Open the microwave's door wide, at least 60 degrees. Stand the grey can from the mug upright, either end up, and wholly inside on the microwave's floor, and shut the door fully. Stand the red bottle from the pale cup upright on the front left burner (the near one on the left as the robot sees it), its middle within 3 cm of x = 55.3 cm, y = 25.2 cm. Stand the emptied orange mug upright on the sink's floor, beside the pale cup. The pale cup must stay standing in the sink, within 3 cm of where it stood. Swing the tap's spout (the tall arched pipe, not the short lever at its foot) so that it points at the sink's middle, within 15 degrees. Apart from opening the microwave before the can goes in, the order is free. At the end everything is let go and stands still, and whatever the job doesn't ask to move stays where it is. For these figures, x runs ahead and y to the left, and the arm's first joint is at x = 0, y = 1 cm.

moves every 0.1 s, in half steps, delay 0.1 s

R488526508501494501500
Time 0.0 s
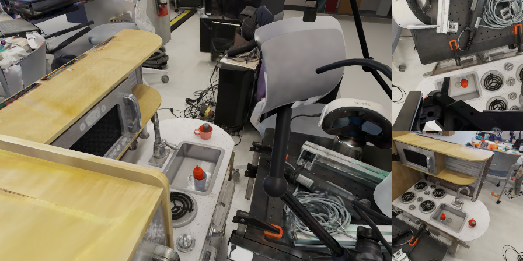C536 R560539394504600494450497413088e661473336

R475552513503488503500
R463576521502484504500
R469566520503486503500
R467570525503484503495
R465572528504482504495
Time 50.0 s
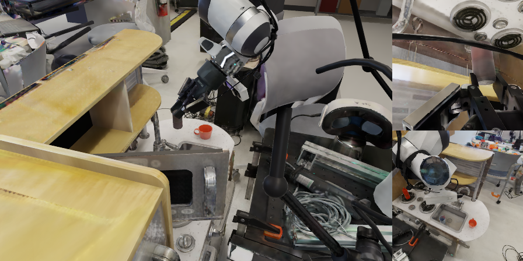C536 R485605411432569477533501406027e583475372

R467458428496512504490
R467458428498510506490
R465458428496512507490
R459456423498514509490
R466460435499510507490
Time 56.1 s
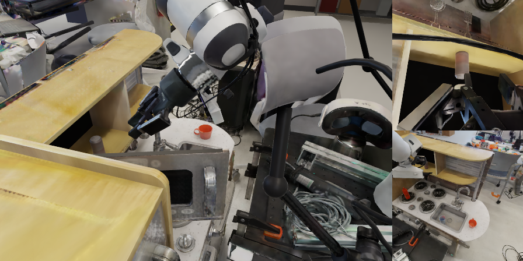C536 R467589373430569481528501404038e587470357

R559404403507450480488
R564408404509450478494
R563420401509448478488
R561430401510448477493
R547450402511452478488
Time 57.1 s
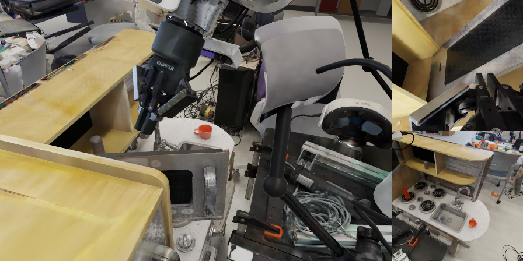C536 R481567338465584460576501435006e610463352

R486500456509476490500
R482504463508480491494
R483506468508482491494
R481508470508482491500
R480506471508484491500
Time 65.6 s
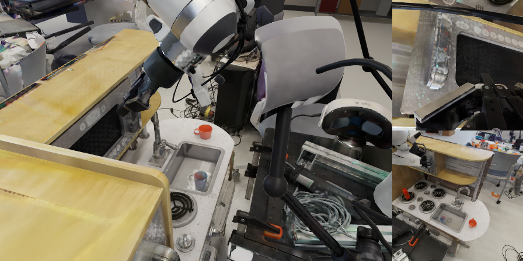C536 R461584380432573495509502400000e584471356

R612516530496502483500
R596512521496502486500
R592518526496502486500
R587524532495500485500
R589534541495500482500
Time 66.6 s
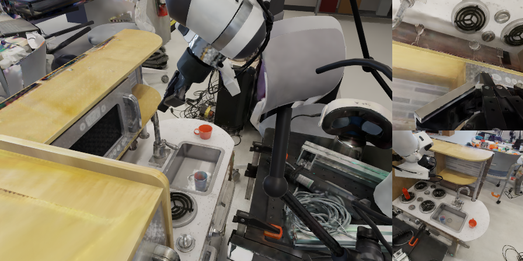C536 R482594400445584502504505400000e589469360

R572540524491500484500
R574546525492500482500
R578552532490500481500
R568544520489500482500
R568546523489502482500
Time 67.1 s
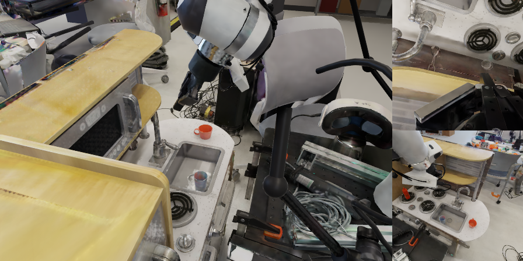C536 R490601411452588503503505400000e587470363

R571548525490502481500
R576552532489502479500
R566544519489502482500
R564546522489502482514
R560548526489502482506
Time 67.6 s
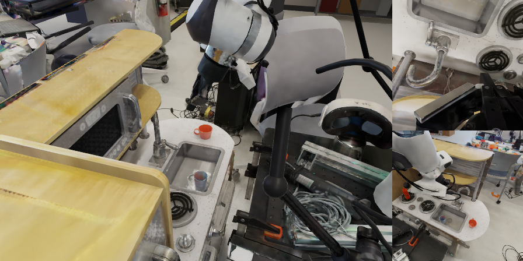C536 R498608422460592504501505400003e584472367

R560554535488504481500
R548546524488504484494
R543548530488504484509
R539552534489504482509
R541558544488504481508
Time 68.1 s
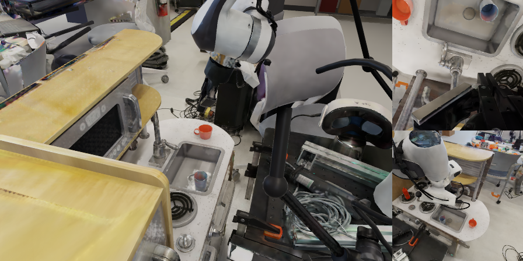C536 R505615433468595505499505400015e580476371

R536550529488504484500
R533552535488506484513
R531556538488506484513
R530560545486508482511
R526552531486506485500
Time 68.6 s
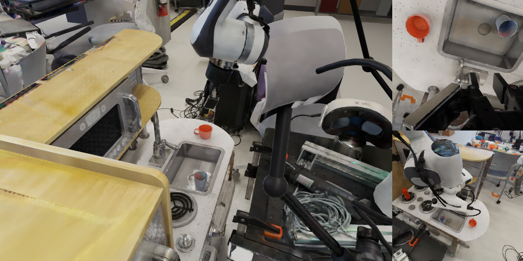C536 R508623445476597506497505400028e574482376

R523554537488506484517
R521556540488508484517
R519560548488508484513
R518552534488508487500
R519554539486508485517
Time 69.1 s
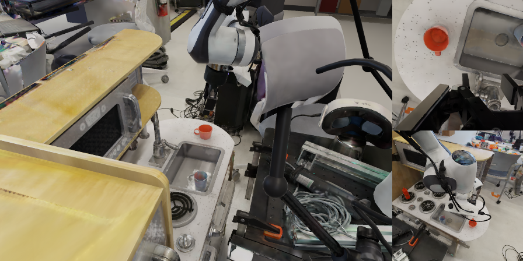C536 R509631457482598506495505400045e567491381

R521556543488508484517
R519558548486510482514
R519552539488510484505
R519550533488510487518
R520544526488508487518
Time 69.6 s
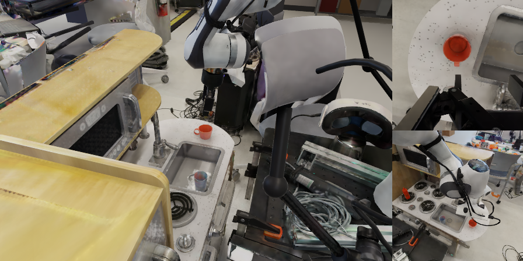C536 R510639469488599506493505400065e562501387

R520538520487508488514
R521532516487508488505
R522528511488510489500
R524524506488510489500
R524522500488508489500
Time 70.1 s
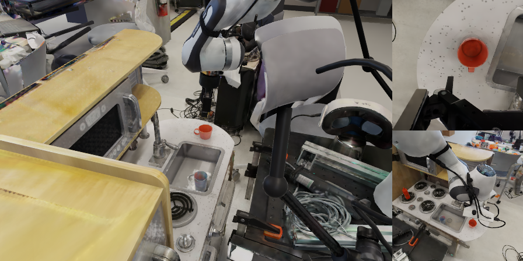C536 R509644475492600506492505400080e559508390

R527518497488508489500
R527518497487508491500
R527516497487510491500
R528514493488510492500
R528512490488508492500
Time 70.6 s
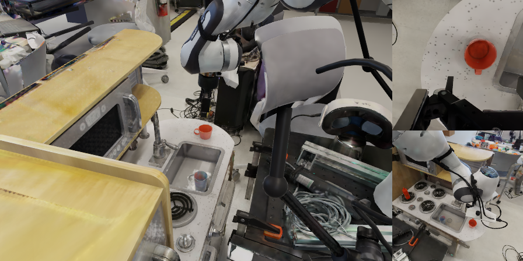C536 R509646478493600505492505400080e558512392

R527508484488508492500
R527506481488508492500
R529504480488508492500
R530504478488508492500
R526502483491508495500
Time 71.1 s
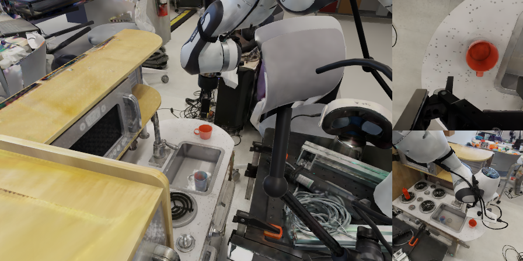C536 R510647478496600503491503400080e558513393

R518500486494506498500
R509496490
R503496487
R499494489
R499494489
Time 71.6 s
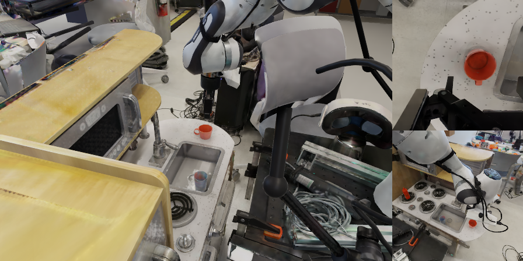C536 R512648477497600501488501401080e559513393

R499494492
R501494496
R501496499
hold
hold
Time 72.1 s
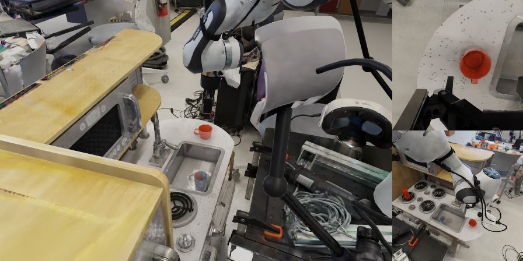C536 R512647476497600500488500401080e559511393

R500504503
R500504503
R499502504
R499502504
R499502504
R499502504
R500502503
hold
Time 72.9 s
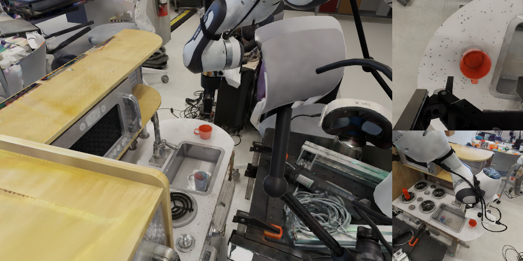C536 R512647476497600501488500401080e559512393

hold
R493532502
R485560502
R485564505
R486574509
R487572515
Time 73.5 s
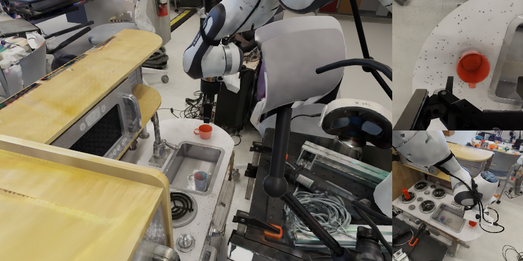C536 R512653474497600500489500401080e559515395

R485566516
R484558518
R484550518
R485542516
R484536515
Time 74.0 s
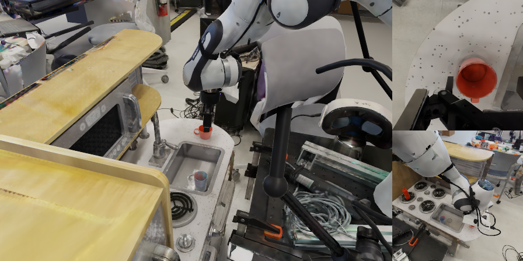C536 R512662475498600500489500401080e558521397

R485532514
R485530514
R487530512
R487530512
R487526512
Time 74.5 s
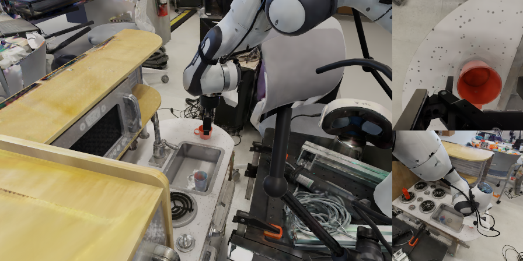C536 R512666475498600500489500401080e557525398

R487520512
R487516512
R488512511
R488512511499502501460
R491510508499502501460
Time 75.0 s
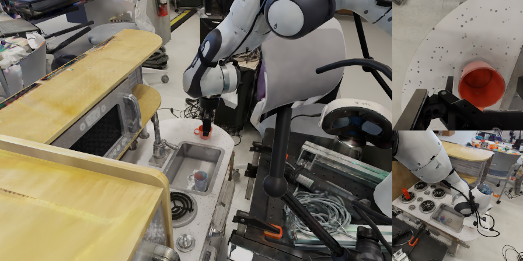C536 R511667476497600501489501401076e557526398

R493510505499502501460
R494506500497502500460
R497502497497502500460
R500502494497502500460
R502502494499502499460
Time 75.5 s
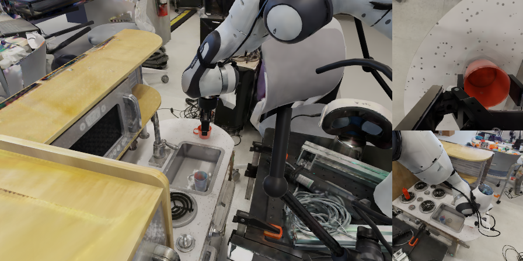C536 R510668477496600501489501401057e557528399

R502502494
R502502494
R504502496
R504502496
R504502496
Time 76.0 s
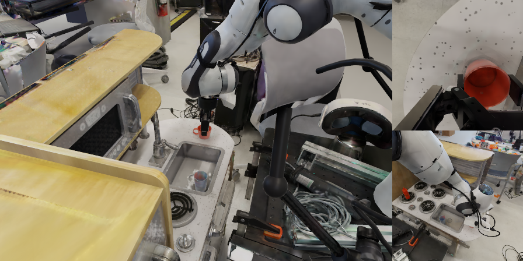C536 R510668477496600500488500401057e557528399

R504502496
R504502496
R504502496
R505502497
R505502497
R504502498
R504502498
R504502498
R504502498
R504502498
R504502498
R504502498
R504474496
R504446496
R496430475500502500490
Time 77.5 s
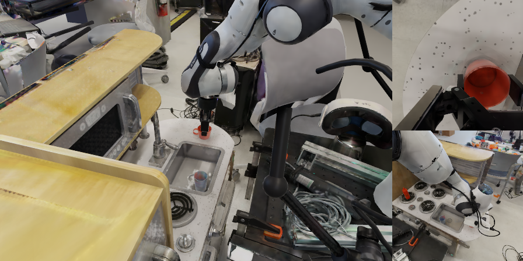C536 R510668476498600500488500401057e556527398

R485416457500506503490
R471420434500510503490
R463434419502512504490
R472448435502510504490
R472458435504512504490
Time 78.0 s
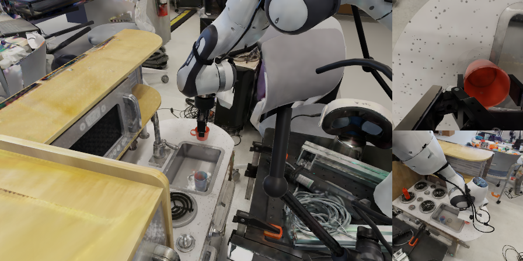C536 R506663464499600498483498401057e554521392

R474462436506514505490
R477464453506512505490
R471462445506512505490
R465462440506512505490
R469460454506510505490
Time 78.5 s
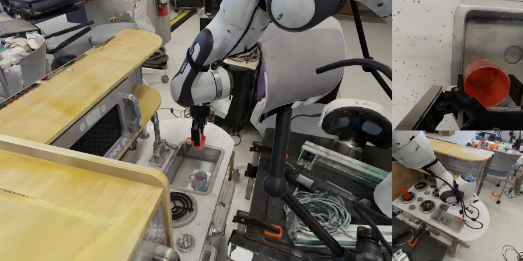C536 R503663452500600498476498403057e552518384

R464464444506510508490
R464468438506512508490
R469468454506510508490
R472490462505508507490
R474510472505506507490
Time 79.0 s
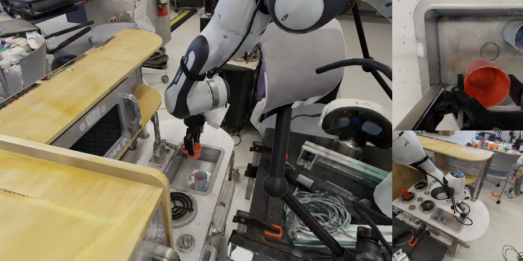C536 R499664440501600499470499405057e549517378

R477532487503504508490
R479552500506502508490
R478562510506502508490
R471560517505502510490
R464546522504502511490
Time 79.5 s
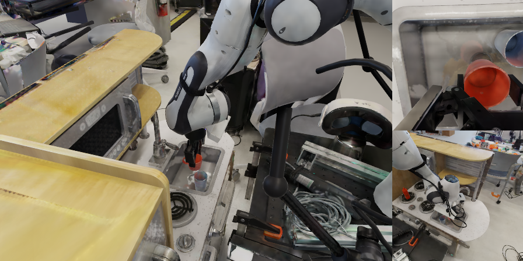C536 R501675436502600499469500405057e548522378

R460534524505500512490
R458522524505500512490
R456516522505500512490
R457510521504500511490
R459502519504500511490
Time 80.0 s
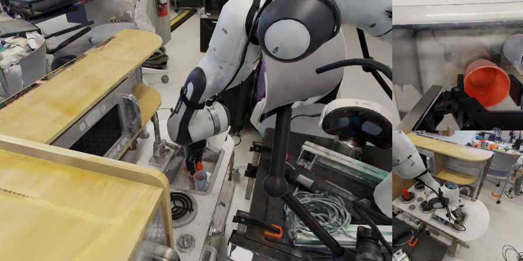C536 R501683436502600499468500405057e547530380

R460500521504500511490
R460500518504500511490
R461500519504500511490
R463504518504500511490
R464506516504500511490
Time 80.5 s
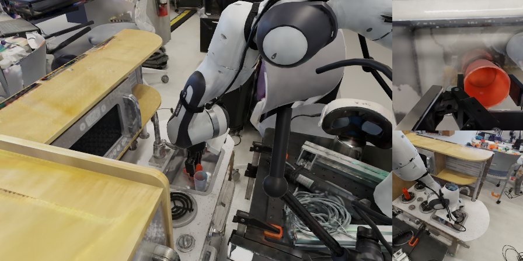C536 R500685437502600499468500405057e546532380

R465504515504500511490
R465504515504500511490
R468504515505500510490
R468504515505500510490
R468504515505500510514
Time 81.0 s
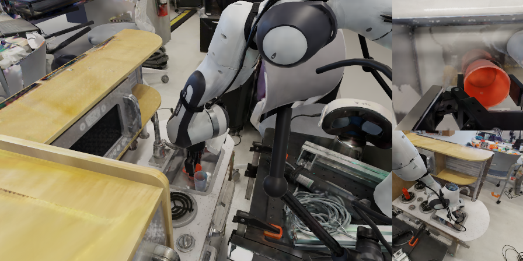C536 R500685437501600499468500405057e547532381

R468504515505500510511
R468504515505500510511
R467502516505500510505
R470494516503500508500
R478488513502500507500
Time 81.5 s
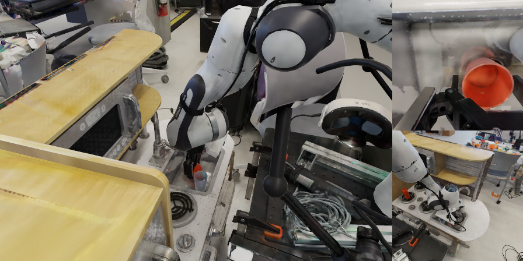C536 R498687438499600501468501405068e547534381

R485486508
R496490502
R501492496
R504494493
R505494494
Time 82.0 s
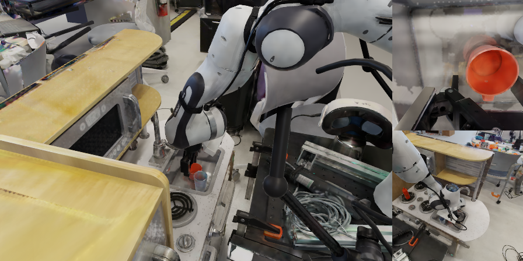C536 R495686439496600501467500406068e547535383

R505494497
R505494497
R507494498
R507494498
R507496498
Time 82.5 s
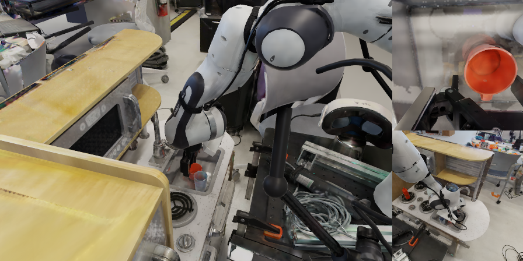C536 R495686439496600501468500405068e547534383

R505496497
R504498498
hold
hold
hold
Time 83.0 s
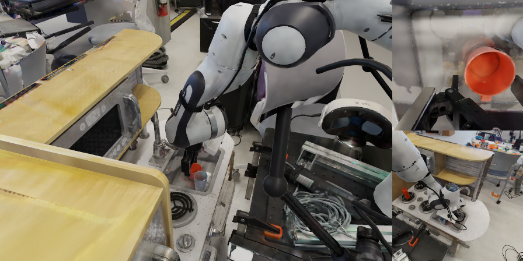C536 R496685439497600501468500405068e547532382

R500454500
R499404499
R500360500
R503332497
R510340509499492504500
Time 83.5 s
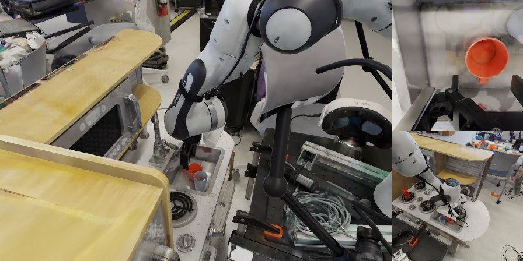C536 R494671440495600503470501405068e550523382

R517356523499484510500
R521396545501472517500
R521430564501464523500
R514452574502460528500
R508462582502460531500
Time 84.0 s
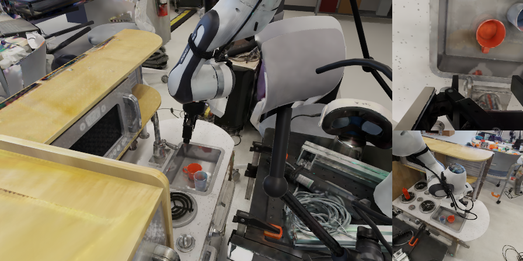C536 R495650448484599502487500401068e560506387

R499464582499460534500
R492462581498460536500
R478462576497460537500
R467462570495460539500
R449464554490460539495
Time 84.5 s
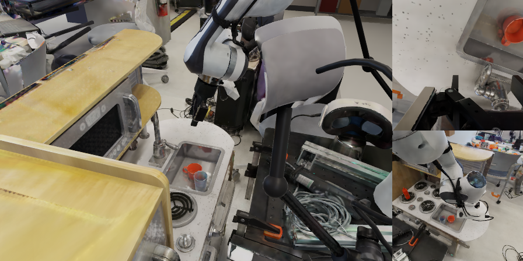C536 R497642463465594495516501401068e574504405

R435468544487460539495
R417474531485462541492
R405480523483462541500
R398484516481464539493
R395486516480464541500
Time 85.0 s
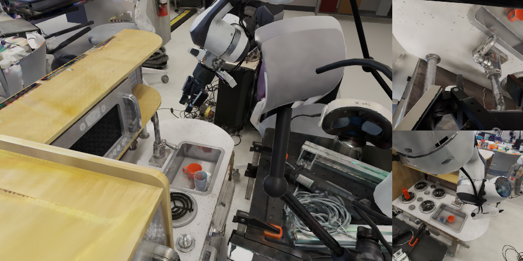C536 R487633466450583476542500409058e583508414

R390492515480464538492
R390498515478464537495
R401528506483474528500
R415550499488484519500
R433562497492492512500
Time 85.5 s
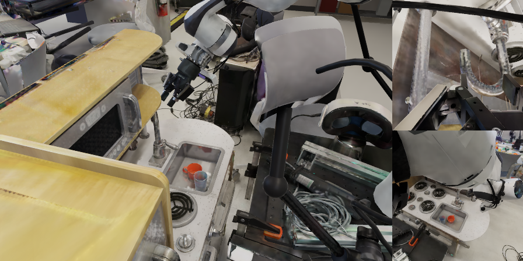C536 R471629464442570457559500420050e582522419

R444562493495496506500
R453552493
R459542495
R467536498
R472534502
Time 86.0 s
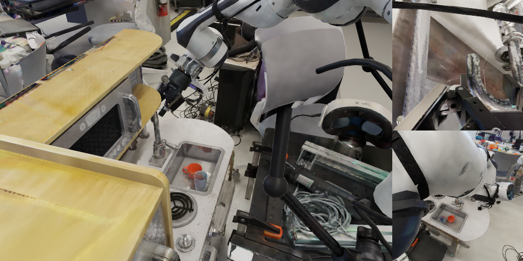C536 R464636460442568455561501421050e577532419

R476532503
R477532501
R477534501
R477534501
R480530504
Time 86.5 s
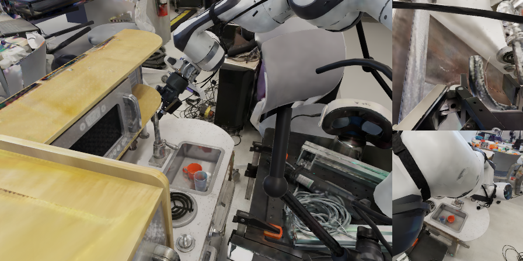C536 R462638459442568455562501421050e576534419

R485526505
R486524506
R488522508
R489520509
R489520509
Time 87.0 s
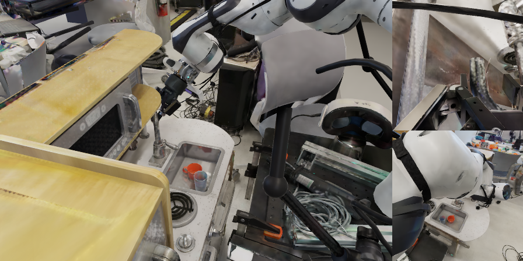C536 R461639459442567455562501421050e575537418

R491518508
R491508510
R494496513
R497488513
R499488510
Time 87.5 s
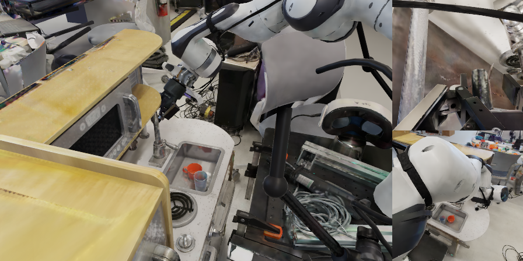C536 R459642459441567455561500420050e574540418

R503492505
R504500501
R505502497
R505504497
R503502497
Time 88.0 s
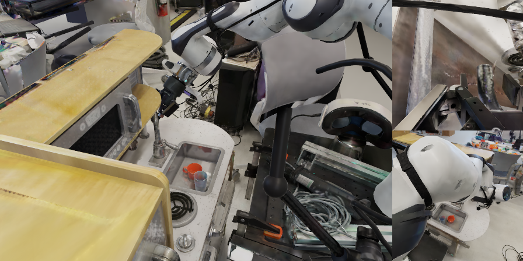C536 R459642460441567455561500421050e574540418

R503500497
hold
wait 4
R508498491500500500488
R515498484500500500488
R523498486500502500489
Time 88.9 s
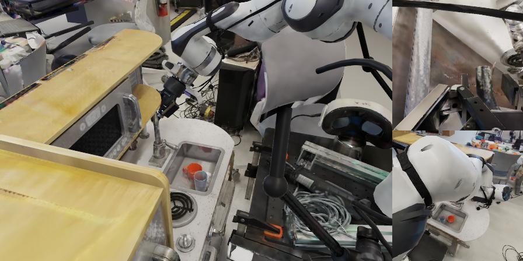C536 R460642459442567454561499421038e574540418

R531494492
R537492498500506503500
R542492495502506504500
R545490492500508506500
R547490489500508506500
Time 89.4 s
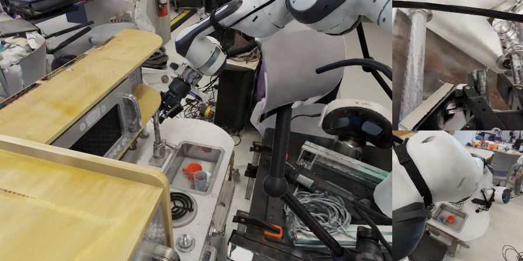C536 R466643460442568456559498419036e577535420

R553486483500510506500
R557486475500512506500
R560484462502512507500
R564482452503514505500
R563482435502514504500
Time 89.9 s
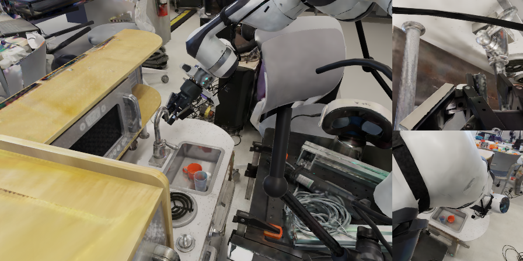C536 R476644459438568460553498415036e584526422

R561480423502514504500
R550480416503512503500
R540480418503512503500
R530480427504510501500
R521480449504506501500
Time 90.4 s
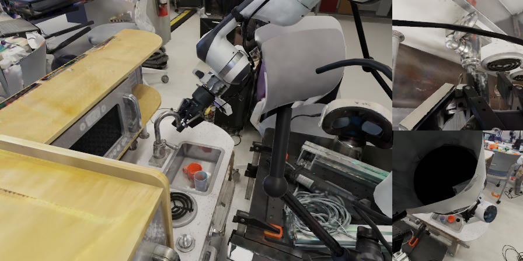C536 R484644446434567465546498411036e590517423

R513480458506506502500
R507480468506506502500
R502482470504506504500
R501482472504504504500
R500482476504504504500
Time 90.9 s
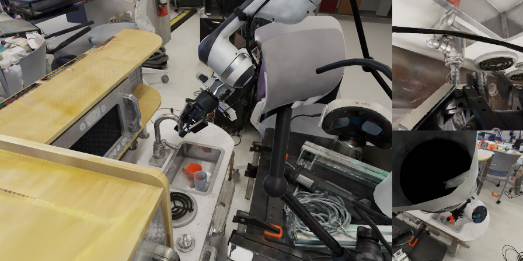C536 R486644440434567466543498410036e593514422

R499482477504504504500
R499482477506504502500
R499482480506504502500
R499482486506504502500
R499482492
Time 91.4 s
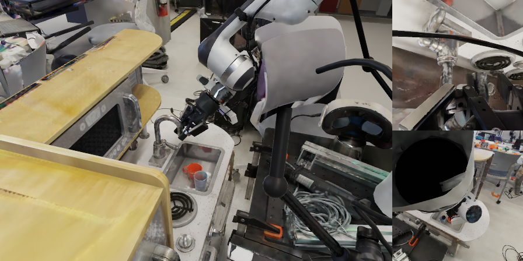C536 R486644437433567468542498409036e593514422

R500482497
R500482497
R499484499
R499486499
R500490500
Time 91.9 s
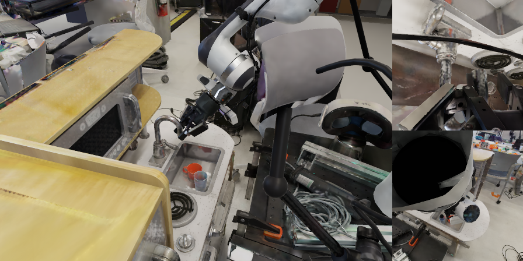C536 R486642436432567470541500409036e594513422

R500494500
hold
hold
hold
R512488511499500499516
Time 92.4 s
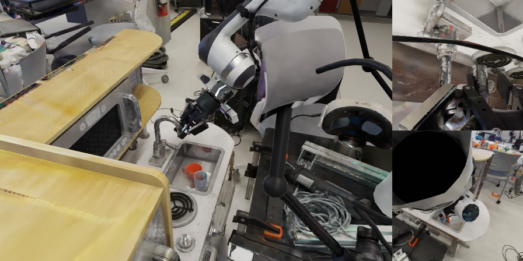C536 R486641436432567470541501409036e595511422

R525474520499500499516
R552448532502500489523
R573428541506500478513
R592410541511498467517
R600400538513496458511
